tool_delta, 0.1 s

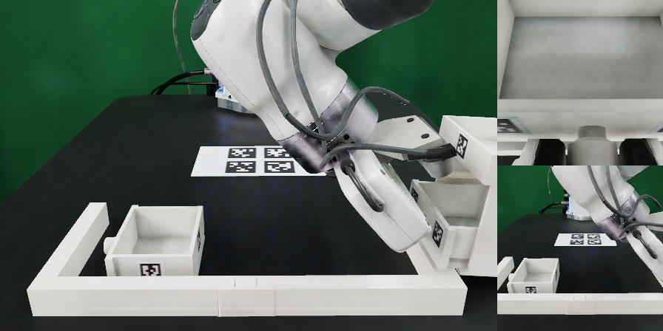R 158 237 425, 67 74 -1, -2 0 -100, 18. Camera 296, -1 39 92, 100 2 0

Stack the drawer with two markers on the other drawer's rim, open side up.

R491499496500502500482
